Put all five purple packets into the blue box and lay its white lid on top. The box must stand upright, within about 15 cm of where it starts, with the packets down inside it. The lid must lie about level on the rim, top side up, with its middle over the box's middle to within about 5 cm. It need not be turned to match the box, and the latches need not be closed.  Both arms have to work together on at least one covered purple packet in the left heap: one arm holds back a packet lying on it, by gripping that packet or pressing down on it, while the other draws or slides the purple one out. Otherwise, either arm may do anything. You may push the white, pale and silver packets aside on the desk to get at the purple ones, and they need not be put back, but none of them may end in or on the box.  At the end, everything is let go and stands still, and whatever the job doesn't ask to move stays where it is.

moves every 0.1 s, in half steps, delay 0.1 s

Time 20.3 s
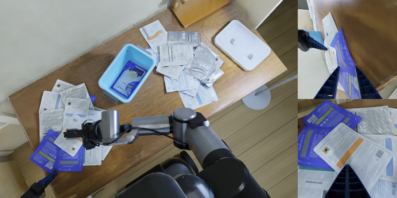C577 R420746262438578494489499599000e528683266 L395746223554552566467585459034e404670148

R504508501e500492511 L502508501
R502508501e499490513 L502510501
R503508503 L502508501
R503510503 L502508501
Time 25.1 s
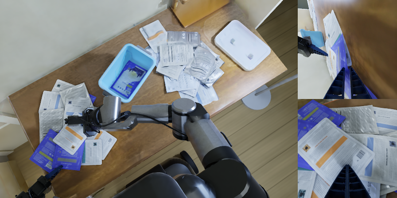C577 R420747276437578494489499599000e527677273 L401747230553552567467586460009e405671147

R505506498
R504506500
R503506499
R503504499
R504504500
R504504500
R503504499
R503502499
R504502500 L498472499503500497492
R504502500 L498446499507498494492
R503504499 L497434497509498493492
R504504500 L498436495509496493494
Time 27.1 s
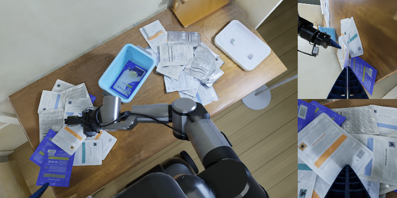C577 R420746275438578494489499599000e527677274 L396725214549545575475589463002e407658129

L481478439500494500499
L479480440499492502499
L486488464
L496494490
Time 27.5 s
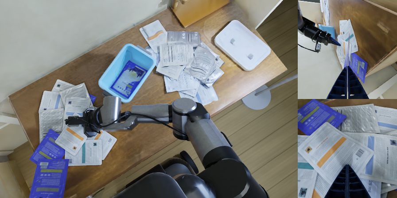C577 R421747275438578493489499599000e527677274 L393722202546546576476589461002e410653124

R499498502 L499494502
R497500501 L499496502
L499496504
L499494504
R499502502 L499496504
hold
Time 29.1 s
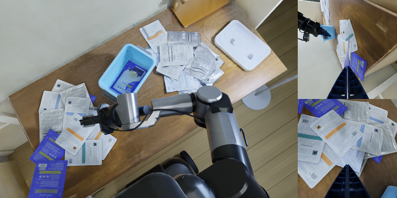C577 R445732279444583500477484596000e548670283 L392721201545546577476589461002e410651123

R631482507531478487500 L543456582504514512499e486464499
R628488508532480489500 L556446597503518514499
R630496508532480489500 L552450596503518514499
R633506507534480490500 L554448597503518514499
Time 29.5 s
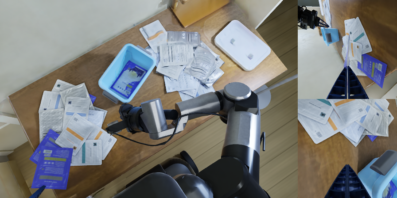C577 R474729283451586515459462583000e572663282 L401711220549548573464587466002e406646125

R631510511535482494500e619458455 L553446599505518515499e473494530
R624518523533484494500e614454446 L555450599505518515499e470502538
R618522540533486494500 L554450603507516516499
R633522516535484494500 L557454600507518516499
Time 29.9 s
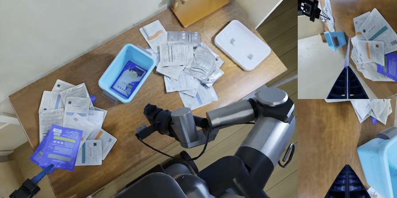C577 R495730289451582530449445566000e591656274 L410703238551551569454584472002e400644132

R654524486535484492500 L559458601507520516499
R614522474520492493500e598528291 L561464602510522523499
R587512491513502494500e562520337 L563466602515522532499e471522585
R565510500507506494500e532506397 L567468602522526543499e477526590
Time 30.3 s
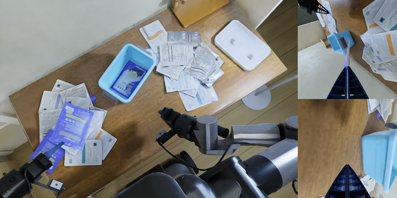C577 R511733289448576539442435549000e607655253 L422696258552556564439577483002e392644147

R525504497 L570470605527530552499
L573476604530532555499
L575480603531532553499
Re497520469 L579484600529532552499
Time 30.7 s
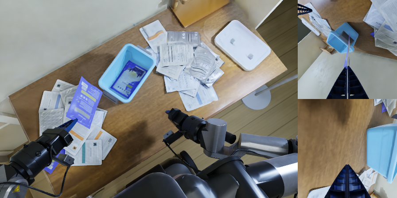C577 R517734289450576541442436550000e611656241 L434692279543562566413549510002e389649167

Re497524460 L579488600526532553499
L577492599526532553499e535530624
L577492599528530554499e545524619
L576498597527530552499
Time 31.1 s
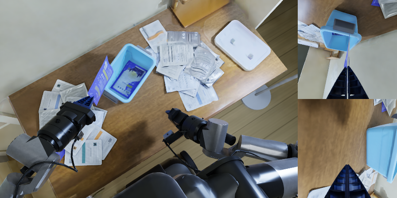C577 R517734289450576541442435550000e610658237 L448690299532564570407507536002e394654191

Re493526458 L573502593526532553499
Re491528453 L550532563517518533499
L534560535506508513499
L513590516
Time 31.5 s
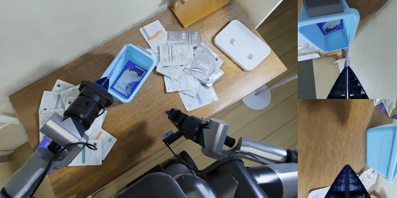C577 R517734289450576541442435550000e610661233 L460694315525562575417474549002e403657208

L508596507
Re490522466 L507588505
Re491524464 L509574506
L510562508
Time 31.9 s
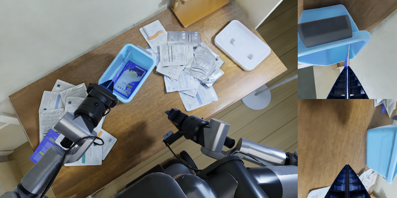C577 R517734288450576541442435550000e609662230 L461713318525562574418473550002e408665208

L509560506
L507534503
Re493510484 L506512500
Re495510485 L506500500
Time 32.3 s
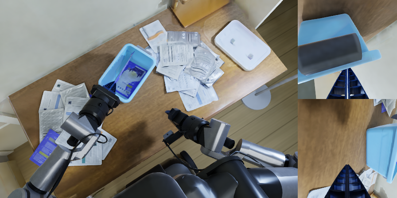C577 R517734288450576541442435550000e608663229 L461720319525563574418473550002e411668208

L506500500
L504500500
L504500500
hold
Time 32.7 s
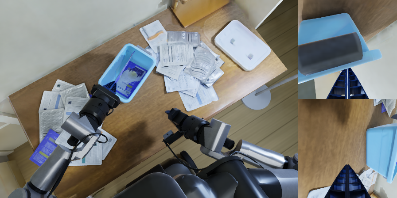C577 R517734288450576541442435550000e608664228 L462720319525563574418473550002e411669209

hold
hold
hold
L500500500501500498521
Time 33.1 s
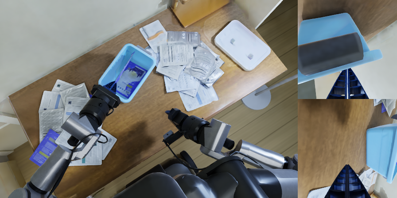C577 R517734288450576541442435550000e608664227 L462720319525562574418473550002e411669208

L500498500501500498521
L493478484500500500515
L488454470
L484444466
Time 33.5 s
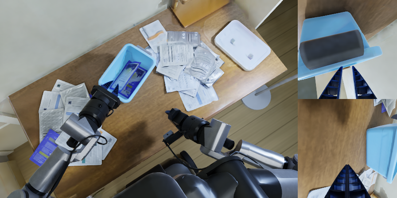C577 R517734288450576541442435550000e608664227 L461716316526562574418474551021e409667206

L485446466
L471450459497492492509
L459452452493486484509
L436484434487478473525
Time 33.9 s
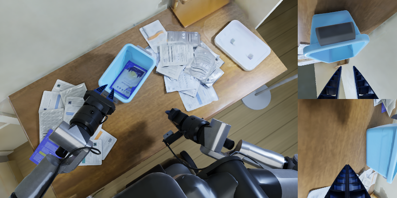C577 R517734288450576541442435550000e608664227 L458706309526562574415478548027e402664200

L420512419480470464520
L411530409477466461530
L413526410479466460521
L410530406479466460531
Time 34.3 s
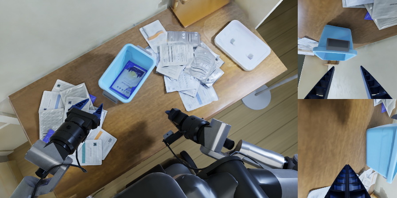C577 R517734288450576541442435550000e608664227 L443708292527565571405507530062e394661182

L408532408479466461521
L406536407478464463524
L405538409480464464514
L408540412478462470508
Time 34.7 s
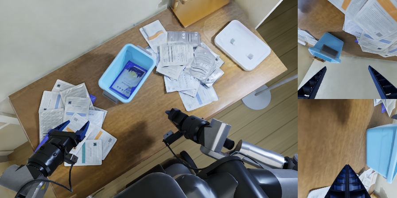C577 R517734288450576541442435550000e608664227 L425714274530567567407538503096e390653162

L411540415474458473500
L416538418475458475500
L413540416475458475500
L411542415474458473500
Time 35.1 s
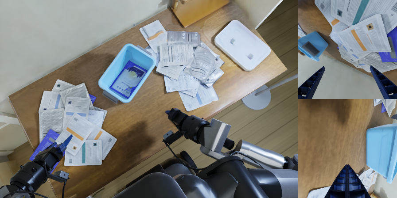C577 R517734288450576541442435550000e608664227 L408722256526573563421554470100e390644151

L409544415475458475500
L410544413475458475500
L410544413474458474500
L418548425475462475500e510524487
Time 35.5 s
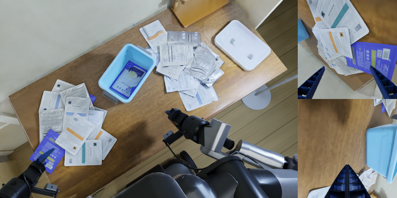C577 R517734288450576541442435550000e608664227 L390731239523579556446559439100e392641145

L431552436479464477500e510538496
L464572466490478487500
L486588492497494497500
L504586506
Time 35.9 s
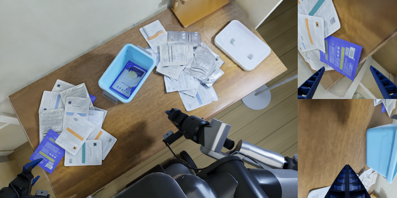C577 R517734288450576541442435550000e608664227 L379747229522583551466556424100e394650145

L505572509
L504538506
L501510503
L495496502
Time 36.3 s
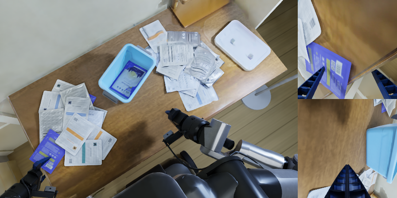C577 R517734288450576541442435550000e608664227 L380756229523583551467556424100e396659149

L497498503
L495498502
L495498502
hold
hold
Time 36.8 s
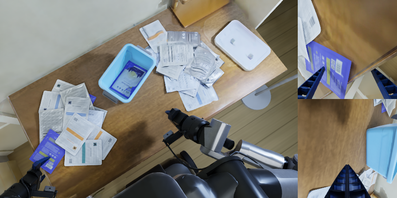C577 R517734288450576541442435550000e608664227 L380756229523583551467556424100e396659149

hold
L500504500
L500508500
L502512501
L502512501
L502514501
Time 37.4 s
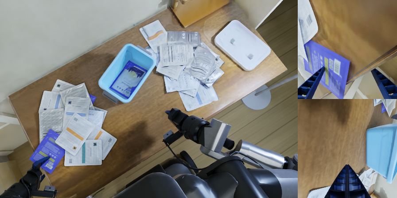C577 R517734288450576541442435550000e608664227 L379758230522583551467556424101e396660150

L500500500
L500500500
L501500498
hold
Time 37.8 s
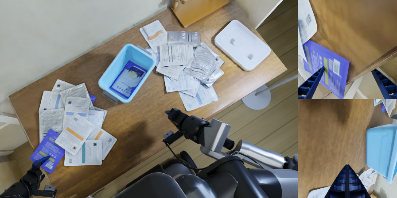C577 R517734288450576541442435550000e608664227 L379758230523583551467556424101e396661150

L501504496
L500506494
L483506483
L468506472
L459506469
L460504471
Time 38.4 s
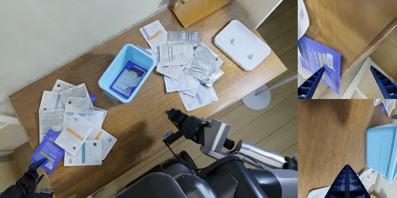C577 R517734288450576541442435550000e608664227 L375758227523583551466556424102e397661150

L471494480502496501500
L487484490504494500500
L497480492518472498478
L498482493529452498478
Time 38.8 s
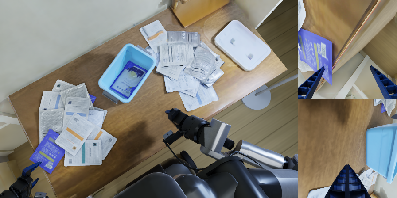C577 R517734288450576541442435550000e608664227 L369756224520580556471559425097e398662148

L508492480532446495469
L509490482535444494480e586544418
L509490482535444494470
L504486484535444494479
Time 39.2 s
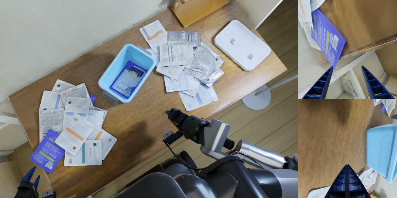C577 R517734288450576541442435550000e608664227 L369752223495564577499577436058e410666132

L503492488521466495489
L503500493505490498500
hold
hold
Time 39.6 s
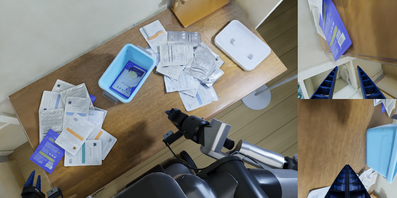C577 R517734288450576541442435550000e608664227 L370751221481555581512584447043e422673127

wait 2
L490500524498520499500
L482500546498542499500
L467494562499548502500
L468494565499546502500
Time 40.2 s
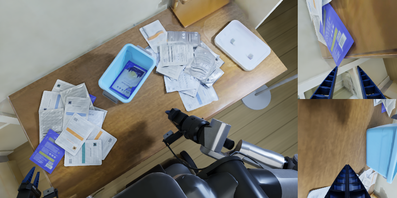C577 R517734288450576541442435550000e608664227 L368752227497556583502583444043e415674135

L479494558499530502500
L488494551500514500500
L503500540500506500500
L508500540
